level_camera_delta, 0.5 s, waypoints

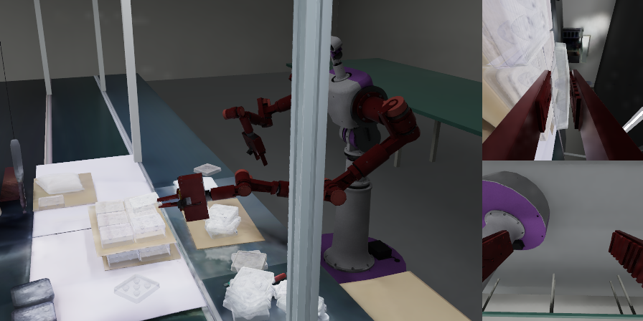R 107 893 2452, 36 92 12, -36 2 93, 92. L -281 738 1586, -99 14 -6, -14 -99 -1, 15. Base. Camera 900, 0 34 94, 100 0 0

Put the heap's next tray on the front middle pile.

R500500500 L492502499500500500496
